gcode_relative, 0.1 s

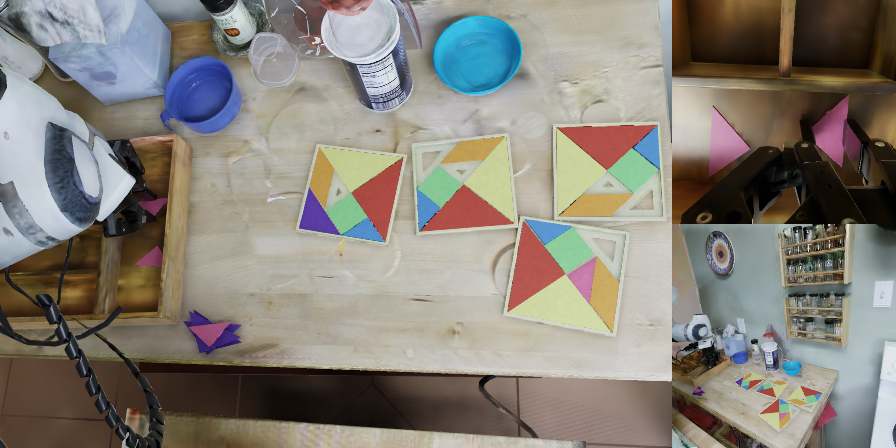R 422 288 23, 0 0 -100, 99 11 0, 28. Camera 144 -205 856, 28 24 -93, 7 -97 -23

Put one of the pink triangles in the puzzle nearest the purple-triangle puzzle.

G91 G1 X-0.2 Y0.0 Z2.8 A-0.1 B0.1 C0.2 S22.0
